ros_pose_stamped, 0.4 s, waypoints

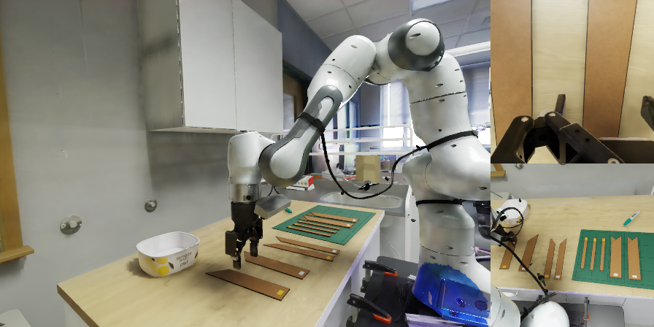R 432 301 53, 1 1 -100, -5 100 1, 75. Camera 49 797 362, 60 -80 -7, -80 -60 -4
pose: {position: {x: 0.4317, y: 0.3009, z: 0.0527}, orientation: {x: -0.026, y: 1.000, z: 0.005, w: 0.006}}
gripper: {position: 0.0751}

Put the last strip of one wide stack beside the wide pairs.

pose: {position: {x: 0.4350, y: 0.3092, z: 0.0136}, orientation: {x: -0.017, y: 1.000, z: 0.001, w: -0.001}}
gripper: {position: 0.0754}
